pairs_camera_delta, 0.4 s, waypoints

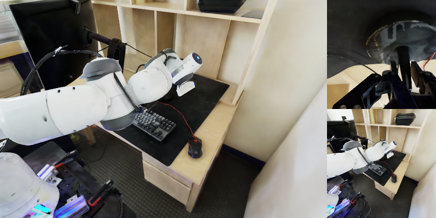R 6 -126 1048, -45 34 83, -71 43 -56, 27. Camera 631, 1 -77 -63

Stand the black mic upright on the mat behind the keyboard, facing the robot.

position x=+5 y=+9 z=+5 rotation rx=-0.8 ry=+0.3 rz=-2.6 grip=+35
